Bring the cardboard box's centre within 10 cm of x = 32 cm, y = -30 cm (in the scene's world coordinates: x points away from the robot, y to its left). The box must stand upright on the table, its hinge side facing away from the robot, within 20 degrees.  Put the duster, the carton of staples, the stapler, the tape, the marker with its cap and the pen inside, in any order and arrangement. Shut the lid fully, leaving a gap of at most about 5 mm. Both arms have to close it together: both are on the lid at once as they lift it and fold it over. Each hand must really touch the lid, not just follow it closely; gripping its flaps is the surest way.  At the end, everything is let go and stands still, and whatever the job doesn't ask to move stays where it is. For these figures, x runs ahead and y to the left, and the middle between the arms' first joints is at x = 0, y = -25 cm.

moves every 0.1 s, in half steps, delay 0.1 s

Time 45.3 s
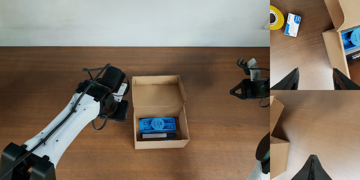C561 R590683350452582532588543521001 L483688328517597519598484491046

L373534549504384520500
L374544547500382519505
L372558546496382520500
L376554544495388518505
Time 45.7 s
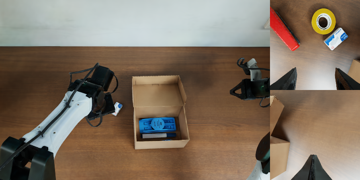C561 R590683350452582532588543521001 L466695334496598520589494545052

L383536548497392518500
L418510540504424513500
L451496530507454508500
L474488518508478506500
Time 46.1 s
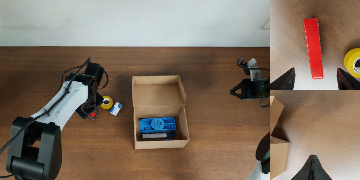C561 R590683350452582532588543521001 L454701338483598512564501577055

L480488517506488505500
L479492513504492505500
L479492515504494505500
L483494512504494505500
